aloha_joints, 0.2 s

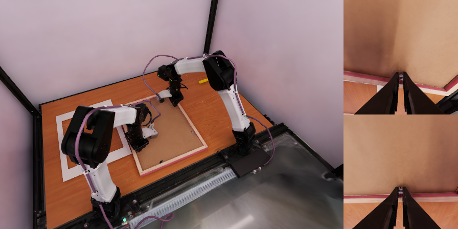R joints 21 127 97 -60 0 -61, 393 -154 28, -1 0 -100, 99 -13 -1, 7. L joints -41 100 57 -48 -1 37, 214 123 25, -1 3 -100, -98 -21 0, 8. Camera -250 178 782, 59 -29 -76, -44 -90 0
[-0.707, 1.751, 0.992, -0.835, -0.019, 0.651, 0.09, 0.372, 2.225, 1.697, -1.050, 0.000, -1.073, 0.08]

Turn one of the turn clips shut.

[-0.712, 1.756, 1.003, -0.830, -0.016, 0.779, 0.00, 0.352, 2.204, 1.660, -1.026, -0.004, -1.091, 0.00]
